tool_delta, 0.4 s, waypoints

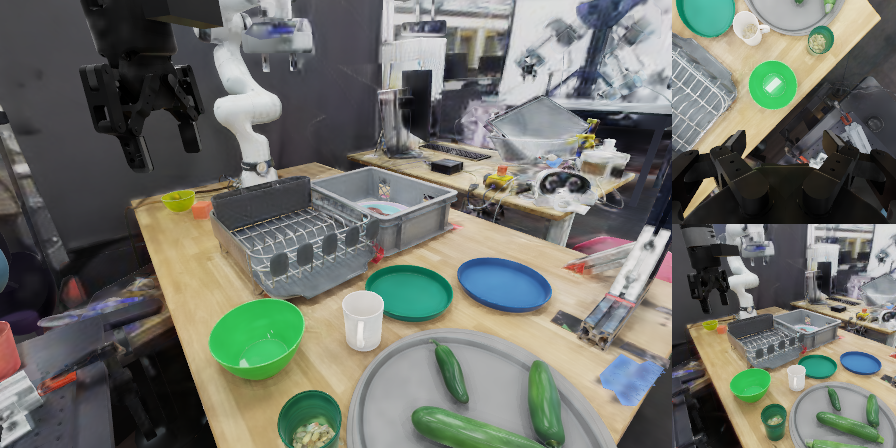R -203 80 383, 2 100 0, -20 0 -98, 85. Camera 448, -2 42 90, 100 5 0

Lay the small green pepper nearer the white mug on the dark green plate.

R647466560499499554500
